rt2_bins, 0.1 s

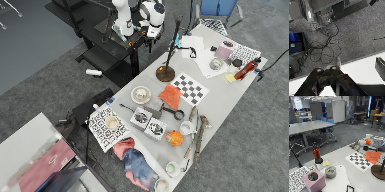R 350 -61 179, -19 7 -98, 39 92 -2, 63. Camera 896 -793 1028, -29 35 -89, 76 64 0

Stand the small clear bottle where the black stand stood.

0 127 127 127 129 129 130 70
